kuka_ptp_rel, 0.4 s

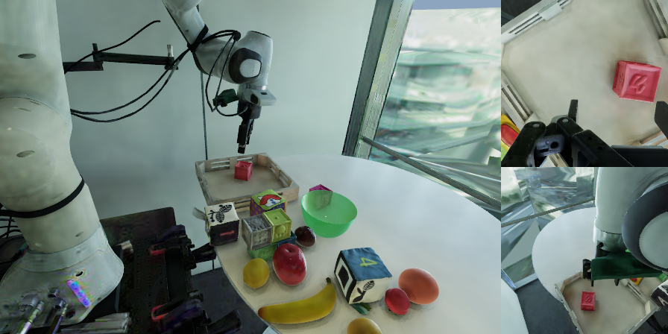R joints 8 10 21 -127 4 133 58, 457 279 152, -10 7 -99, 52 86 1, 76. Camera 189 -449 493, 33 82 -47, 93 -36 4

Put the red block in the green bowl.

PTP_REL {A1 1.67, A2 6.64, A3 -0.75, A4 3.35, A5 -0.62, A6 2.82, A7 4.12}
